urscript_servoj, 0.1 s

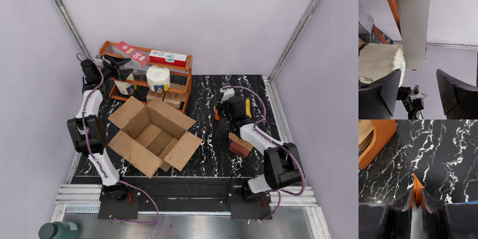R joints 16 85 48 12 0 -1, 417 -183 149, 87 25 -42, 29 -96 2, 10. L joints 12 112 94 9 49 -84, 547 273 320, 80 -60 -10, 8 -5 100, 60. Camera -159 2 975, 51 3 -86, 1 -100 -2
servoj([0.2797, 1.4849, 0.8386, 0.2033, -0.0052, -0.0223]) # right
rq_move(226) # right
servoj([0.2152, 1.9579, 1.6492, 0.1584, 0.8530, -1.4646]) # left
rq_move(83) # left

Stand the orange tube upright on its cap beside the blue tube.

servoj([0.2809, 1.5010, 0.8127, 0.2416, -0.0098, 0.0029]) # right
rq_move(255) # right
servoj([0.2152, 1.9579, 1.6492, 0.1564, 0.8530, -1.4646]) # left
rq_move(81) # left
